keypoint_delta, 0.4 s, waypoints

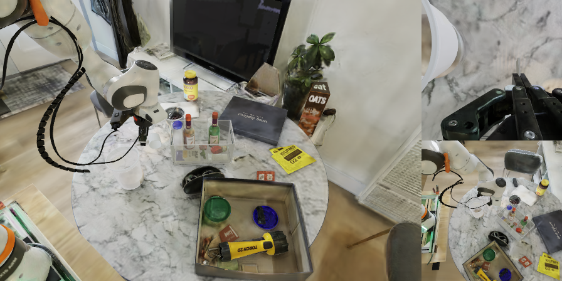R -259 660 650, -20 98 -2, -11 0 99, 2. Camera 742, 2 70 71, 100 -3 0

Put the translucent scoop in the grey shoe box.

R511420494500499502500499493
